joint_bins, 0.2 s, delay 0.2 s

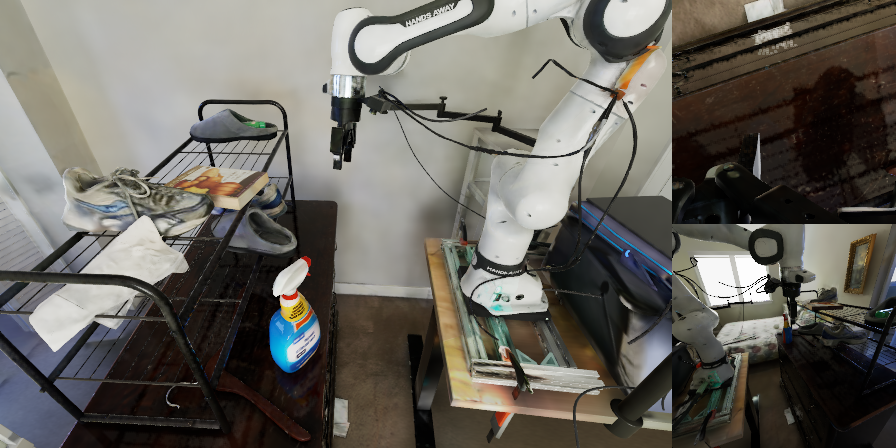R joints -3 -23 -13 -134 7 111 -6, 422 -90 313, 3 21 -98, 19 96 21, 88. Camera 352 679 682, 9 -80 -59, -99 -11 0

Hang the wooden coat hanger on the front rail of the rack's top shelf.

131 118 139 113 129 140 143 255
